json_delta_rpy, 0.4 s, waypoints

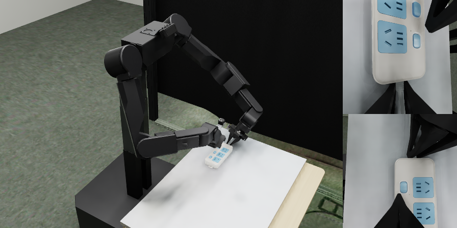R 457 36 50, 1 50 -87, 100 -4 -1, 0. L 489 115 16, -40 -44 -80, -90 5 42, 11. Base. Camera 1012 -1289 1209, -43 70 -56, 85 52 0

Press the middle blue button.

{"right": {"position": {"x": 2.5, "y": -13.7, "z": 0.9}, "rotation": {"roll": 0.2, "pitch": -0.3, "yaw": -0.1}}, "left": {"position": {"x": 0.1, "y": 0.1, "z": 0.0}, "grip": 0.00}}
